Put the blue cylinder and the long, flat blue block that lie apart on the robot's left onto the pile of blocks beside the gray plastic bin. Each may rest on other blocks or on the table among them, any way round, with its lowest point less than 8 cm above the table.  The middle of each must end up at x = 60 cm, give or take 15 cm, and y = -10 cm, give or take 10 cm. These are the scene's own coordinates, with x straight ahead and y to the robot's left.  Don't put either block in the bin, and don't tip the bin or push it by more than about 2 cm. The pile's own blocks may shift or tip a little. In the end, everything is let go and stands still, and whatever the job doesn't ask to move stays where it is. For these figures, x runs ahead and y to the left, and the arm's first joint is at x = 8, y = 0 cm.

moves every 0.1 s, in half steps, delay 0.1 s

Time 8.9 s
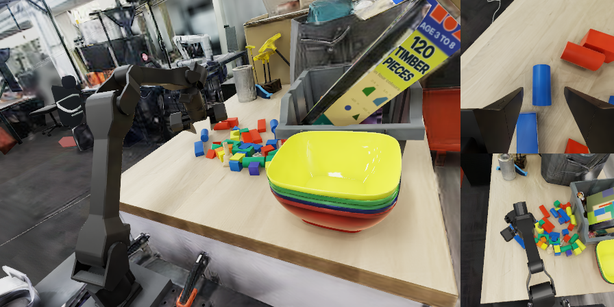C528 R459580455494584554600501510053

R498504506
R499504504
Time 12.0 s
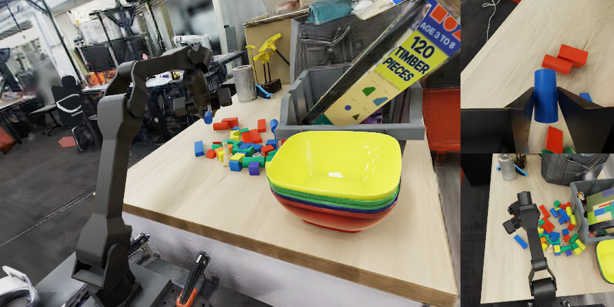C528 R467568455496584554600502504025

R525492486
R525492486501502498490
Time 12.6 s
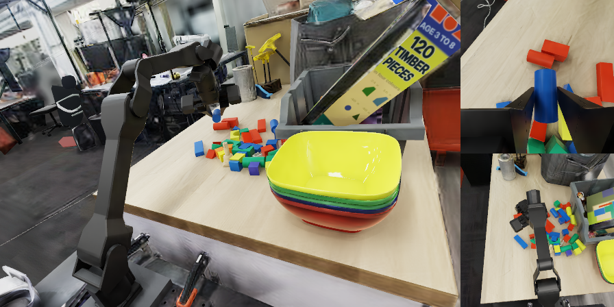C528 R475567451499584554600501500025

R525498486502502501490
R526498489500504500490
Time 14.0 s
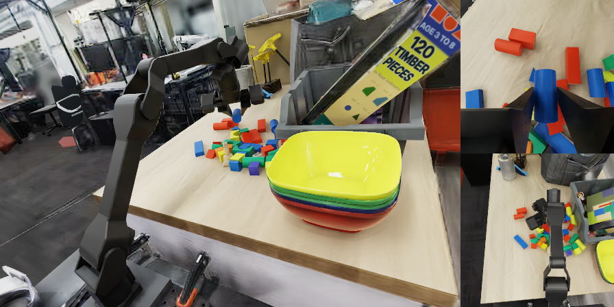C528 R491567442502584554600502494025

R524508488500504500504
R524508488
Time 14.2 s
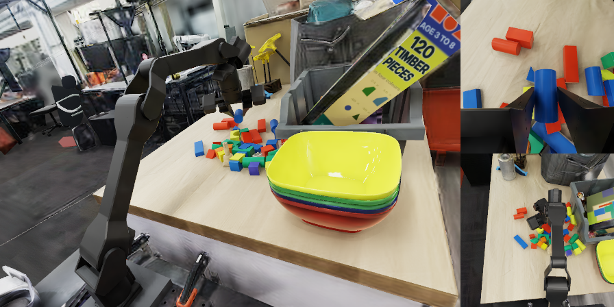C528 R493568441502584554600502493025

R520510490
R519508492500502500490
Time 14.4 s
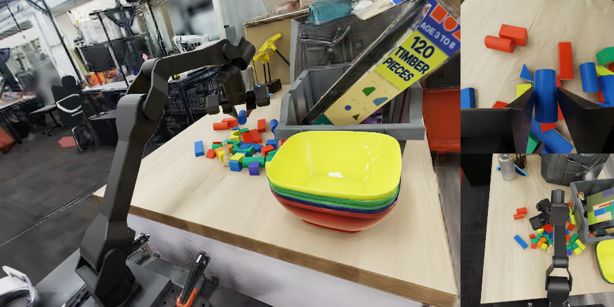C528 R496569440503584554600502492025

R518506493
R515504494
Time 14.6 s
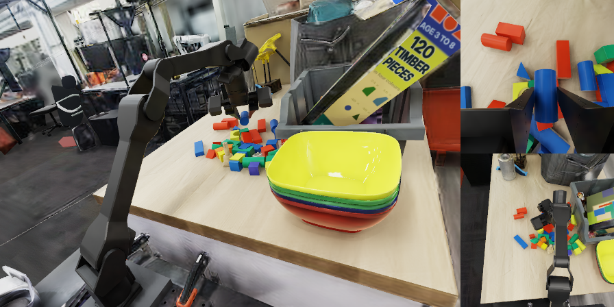C528 R497570439503584554600502492025

R515502494501502498504
R508502496
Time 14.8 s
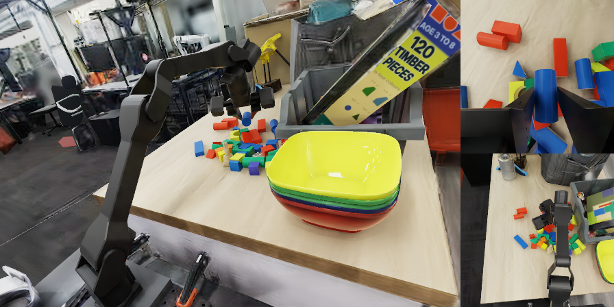C528 R499570439503584554600502491025

R505506496
R507506498
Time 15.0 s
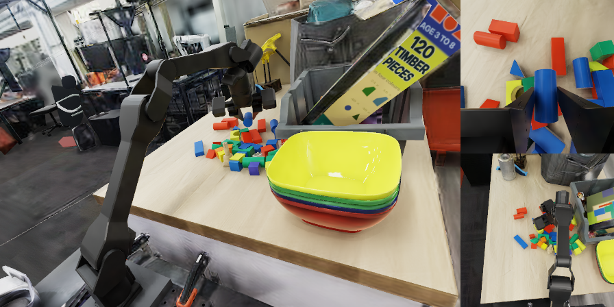C528 R499571438504584554600502490025

R507506498502500501490
R507504498
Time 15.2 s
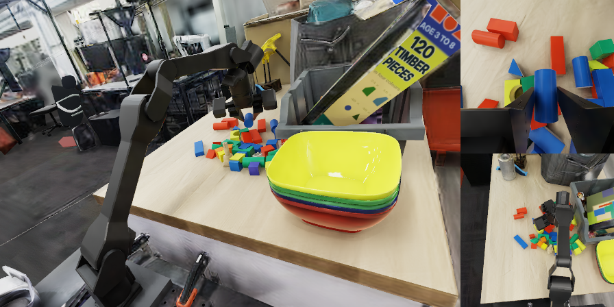C528 R500572438504584554599502490025

R504506498500502500504
R504506498
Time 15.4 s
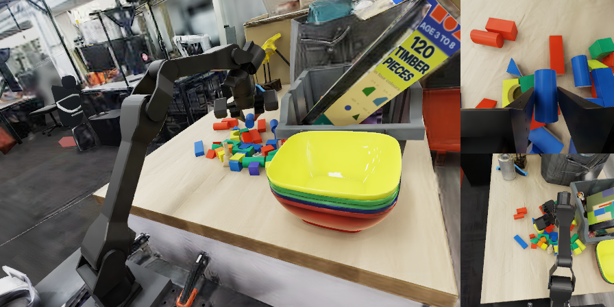C528 R501572437503584554599502490025

R506508499
R507504498500500500490
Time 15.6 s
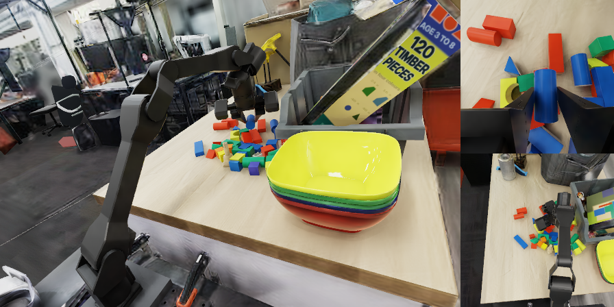C528 R501573437504584554599502490025

R504506498
R507504498
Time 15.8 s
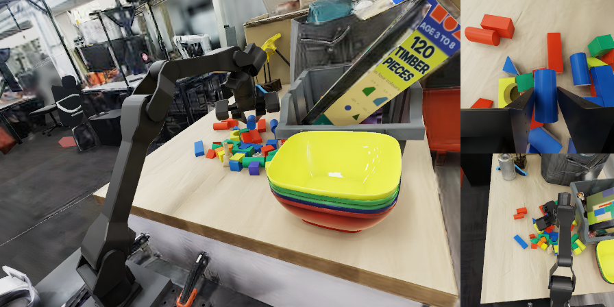C528 R502574437504584554599502489025

R506506499500502500504
R506504499
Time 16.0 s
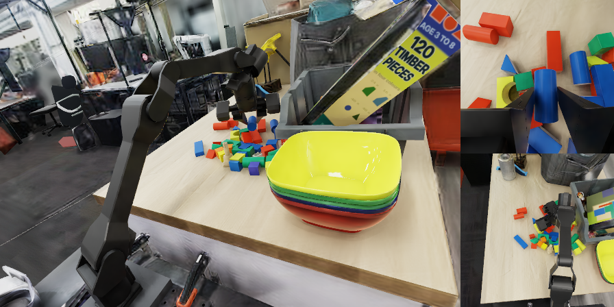C528 R502574437504584554599502489025

R504506498
R504504498
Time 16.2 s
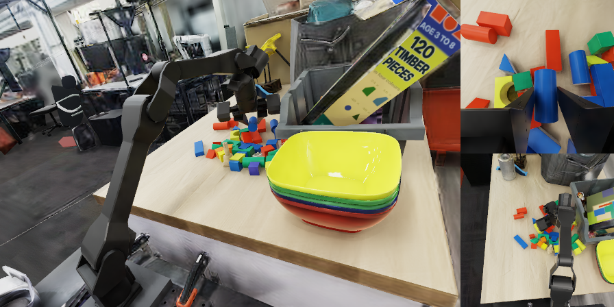C528 R503575437504584554599502489025

R503500500501500498490
hold
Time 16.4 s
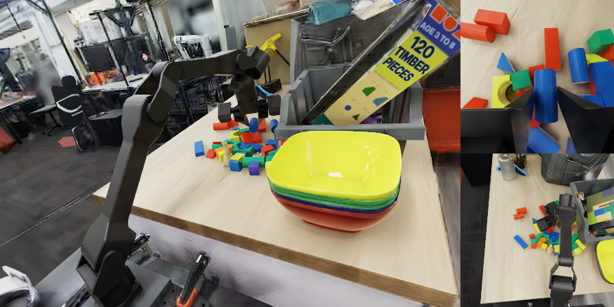C528 R503576436504584554599502488025

R499500502502500501504
hold
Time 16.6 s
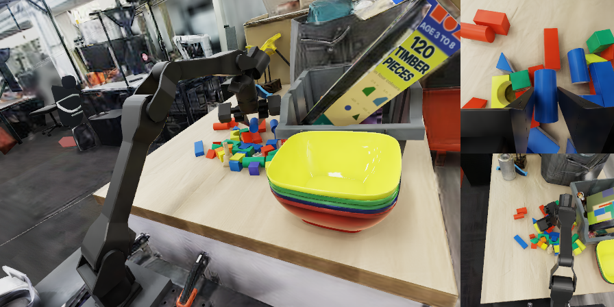C528 R503576436505584554599502488025

hold
R501498498500500500490
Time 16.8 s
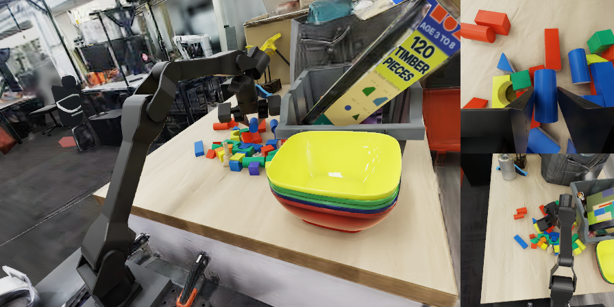C528 R503576436504584554599502489025

hold
R500502500
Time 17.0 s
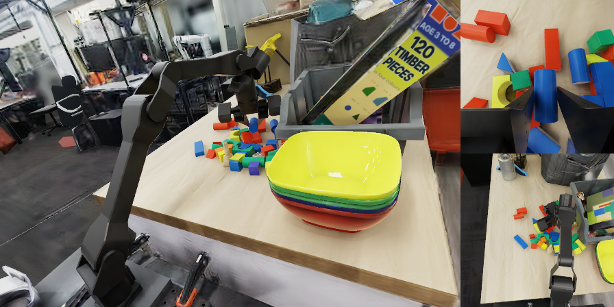C528 R503576436504584554599502489025

R500506500500500500504
R500510500
